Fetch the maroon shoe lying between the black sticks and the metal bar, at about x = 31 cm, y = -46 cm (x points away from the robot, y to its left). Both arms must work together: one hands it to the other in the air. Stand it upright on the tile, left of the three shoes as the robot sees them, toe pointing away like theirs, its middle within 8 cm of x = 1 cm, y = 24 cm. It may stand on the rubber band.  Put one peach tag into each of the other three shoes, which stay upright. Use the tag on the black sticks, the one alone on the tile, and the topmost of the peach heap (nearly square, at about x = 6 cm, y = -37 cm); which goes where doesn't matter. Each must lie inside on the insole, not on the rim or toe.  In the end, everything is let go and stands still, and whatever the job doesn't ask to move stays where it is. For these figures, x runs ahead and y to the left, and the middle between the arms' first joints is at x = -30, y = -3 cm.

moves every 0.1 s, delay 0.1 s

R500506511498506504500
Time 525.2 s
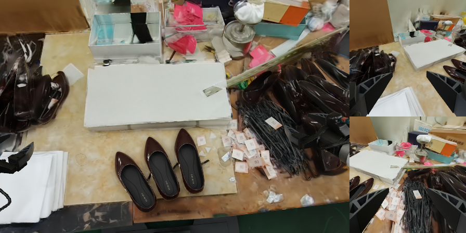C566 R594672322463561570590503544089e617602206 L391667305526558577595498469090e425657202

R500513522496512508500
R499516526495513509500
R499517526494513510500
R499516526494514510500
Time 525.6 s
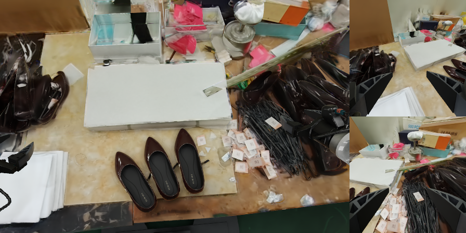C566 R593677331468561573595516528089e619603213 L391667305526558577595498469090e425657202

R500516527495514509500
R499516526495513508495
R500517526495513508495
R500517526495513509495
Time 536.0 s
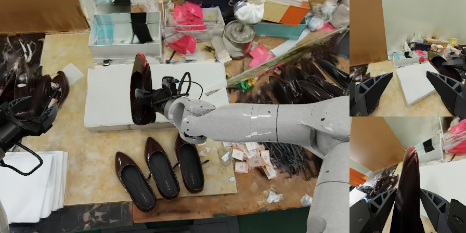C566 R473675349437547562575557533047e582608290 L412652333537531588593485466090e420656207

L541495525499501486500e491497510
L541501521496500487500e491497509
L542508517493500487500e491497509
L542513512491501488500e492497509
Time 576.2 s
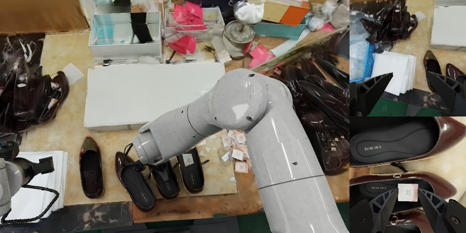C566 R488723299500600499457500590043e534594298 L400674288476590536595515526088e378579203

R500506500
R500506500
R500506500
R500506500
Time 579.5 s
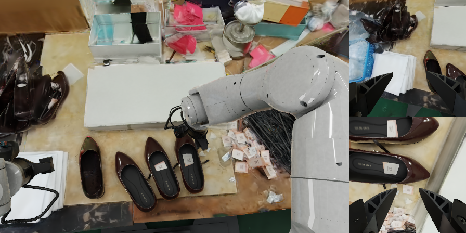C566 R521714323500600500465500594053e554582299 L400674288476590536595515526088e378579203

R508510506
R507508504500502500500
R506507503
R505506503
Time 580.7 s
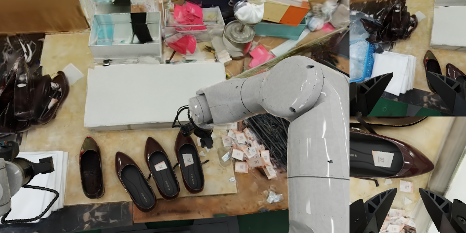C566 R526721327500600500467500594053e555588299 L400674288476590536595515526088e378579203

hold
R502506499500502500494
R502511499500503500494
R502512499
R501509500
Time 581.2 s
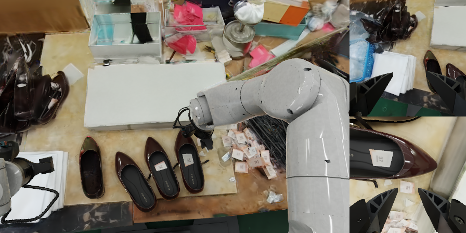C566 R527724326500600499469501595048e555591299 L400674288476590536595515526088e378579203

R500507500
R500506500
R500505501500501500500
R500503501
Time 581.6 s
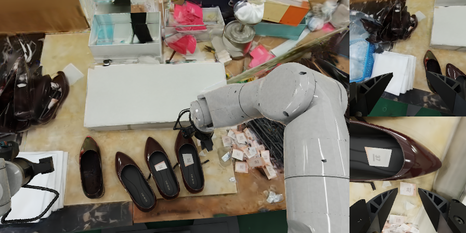C566 R527726326500600499470501595048e555593299 L400674288476590536595515526088e378579203

R499503500
R499505500
R499505500
R499503500
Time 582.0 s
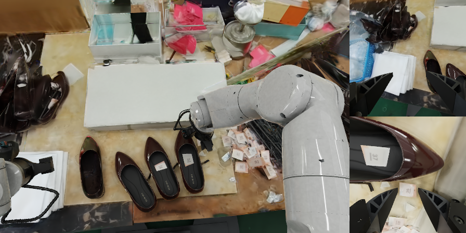C566 R528728326501600499470501596048e555595299 L400674288476590536595515526088e378579203

hold
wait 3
R499501500
R499501500500500501485
R499501500500500501486
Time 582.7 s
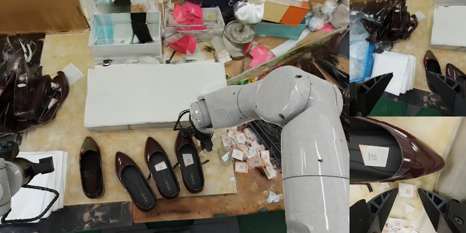C566 R527729326500600499470501596045e554595299 L400674288476590536595515526088e378579203

R500501499500500500492
R500500499
hold
hold
R500500499500500500506
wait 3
R500494499
R500488499
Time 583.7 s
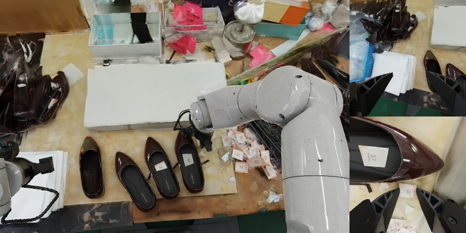C566 R527728326500600499470500595038e555594299 L400674288476590536595515526088e378579203

R501473500
R501462499
R485462493500498500500
R470468484500495500500
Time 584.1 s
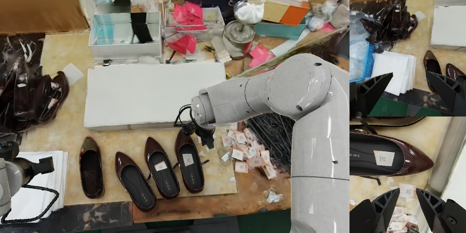C566 R526715325500600500470500595038e556585299 L400674288476590536595515526088e378579203

R464482479499494500500
R466494481500494500500
R468499482500494500500
R467499481499495500500
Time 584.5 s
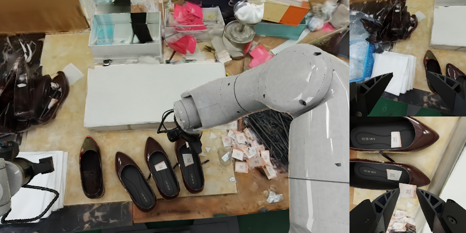C566 R514711318500600500463500593038e551580298 L400674288476590536595515526088e378579203

R467499482500495500500
R467499481500494501500
R468500480499495501500
R468500481500495500500
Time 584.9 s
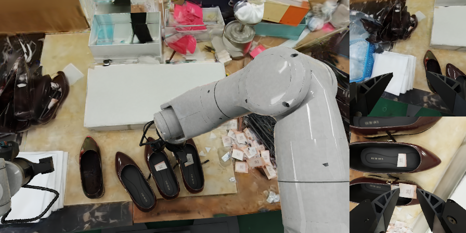C566 R501711310500600500456500590038e544581298 L400674288476590536595515526088e378579203

R468499482500495500500
R467499483500495500500
R468499483500496500500
R468499482500496500500
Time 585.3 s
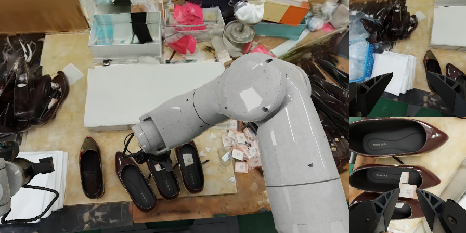C566 R487711302500600500450501586038e534584297 L400674288476590536595515526088e378579203

R468499483500496500500
R467499483500496500500
R470499484500497500500
R481499489
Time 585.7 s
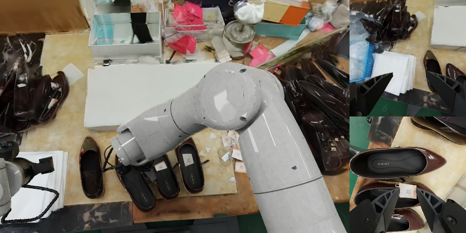C566 R474711294500600500445500584038e526586295 L400674288476590536595515526088e378579203

R485499491500498500500
R485499492
R485499491499498500500e495509499
R488499493e499510500
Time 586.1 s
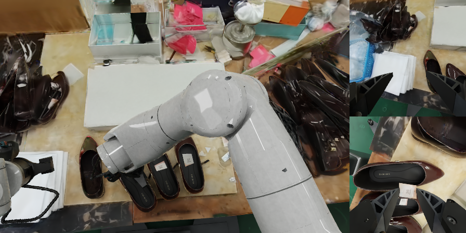C566 R469710291500600500443500582038e522588294 L400674288476590536595515526088e378579203

R490500495
R492500497500499500500
R494499497
R495499497
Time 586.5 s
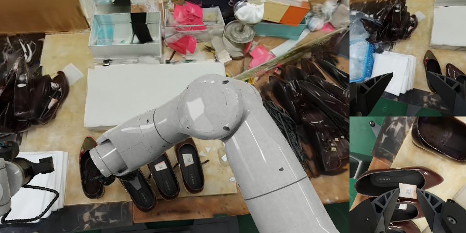C566 R465710289500600499442501581038e520590293 L400674288476590536595515526088e378579203

R495499497
R495499497500499500500
R495499497e502507501
R497500498e504507502
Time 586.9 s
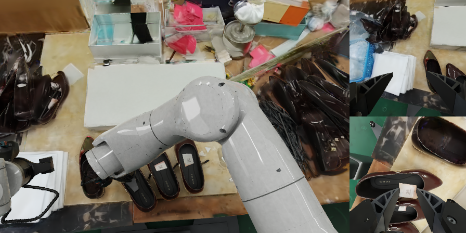C566 R464710288500600500441500581038e519591293 L400674288476590536595515526088e378579203

hold
hold
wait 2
R503511499
R505521498
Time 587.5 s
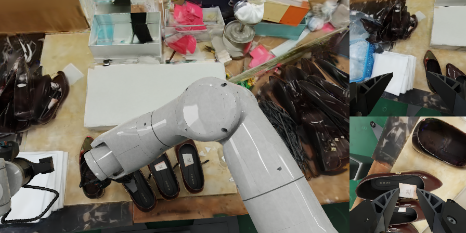C566 R463712287500600499441500581038e520594293 L400674288476590536595515526088e378579203

R505520498
R502516499
R500514500
R500513499
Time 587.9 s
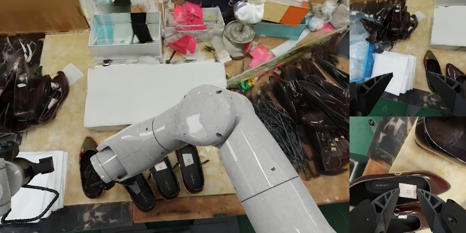C566 R464718287500600499441501581038e519598292 L400674288476590536595515526088e378579203

R500511500e502514499
R500509500e504513500
R500505499
R499503500
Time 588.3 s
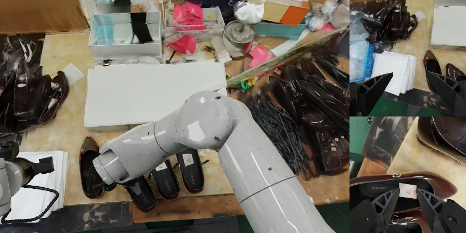C566 R464723287500600499441501581038e520603292 L400674288476590536595515526088e378579203

R500504500
R500506499
R500506499
R500506500
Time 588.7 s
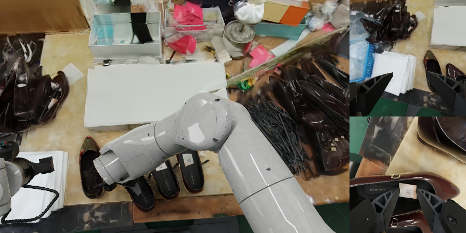C566 R465724287500600499441501581038e520604292 L400674288476590536595515526088e378579203

R500504500500499500514e503507500
R500501500500499500511e504506500
R499500499500500500506
hold
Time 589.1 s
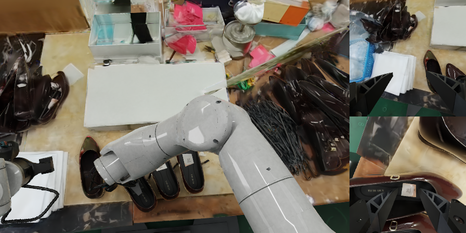C566 R464725287500600500441501580048e520606292 L400674288476590536595515526088e378579203

hold
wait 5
R501488500
R500476500
R503468501
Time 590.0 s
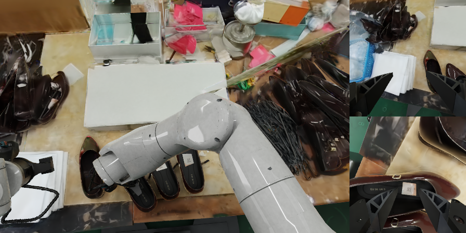C566 R465722287501600500440500580048e521604292 L400674288476590536595515526088e378579203

R508466500
R517463500499500500516
R522461500499500500516
R525460501500500500522
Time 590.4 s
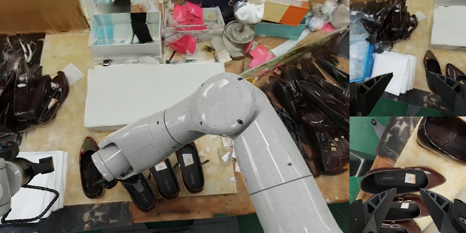C566 R470706288501600500440501580062e528590296 L400674288476590536595515526088e378579203

R525459500500500501514e523454501
R526459500500500501520e521451496
R527460503501500500514
R516477501500500500507
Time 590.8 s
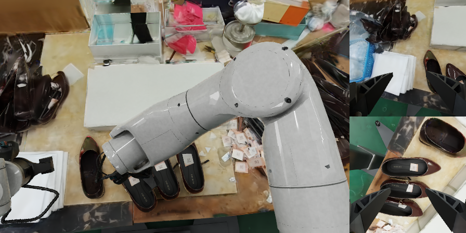C566 R479692288500600500440500580084e536577297 L400674288476590536595515526088e378579203

R504493499
R501500498
R500500498
R500500499
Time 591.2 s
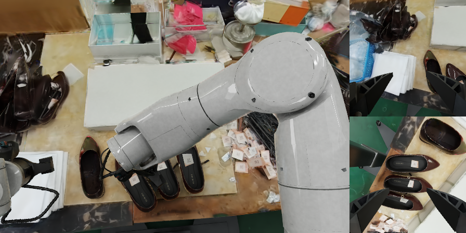C566 R482688289500600500441500580088e540572296 L400674288476590536595515526088e378579203

R500500499
hold
hold
hold
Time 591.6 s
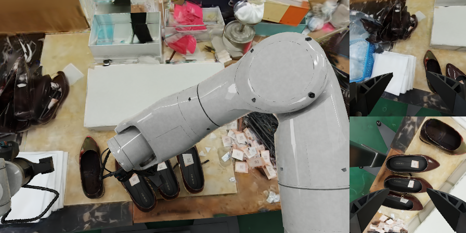C566 R482688289500600500440500580088e540572296 L400674288476590536595515526088e378579203

hold
hold
hold
hold
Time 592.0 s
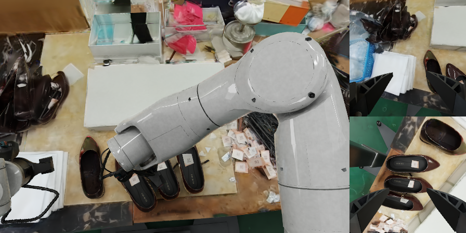C566 R482688288500600500440500580088e540572296 L400674288476590536595515526088e378579203

hold
hold
hold
hold
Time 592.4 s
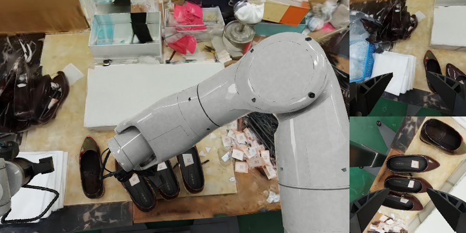C566 R482688288500600500440500580088e540572296 L400674288476590536595515526088e378579203

done
